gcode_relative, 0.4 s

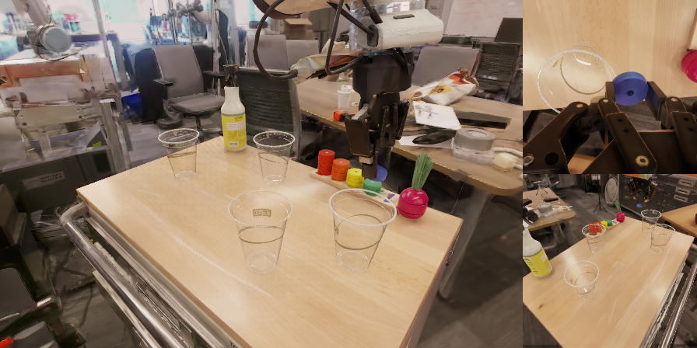R 629 -181 146, -3 -12 -99, 100 -8 -2, 36. Camera 216 -332 355, 64 61 -47, 68 -73 -2

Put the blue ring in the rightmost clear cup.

G91 G1 X-23.8 Y-8.4 Z-4.3 A2.4 B-0.4 C0.1 S25.5
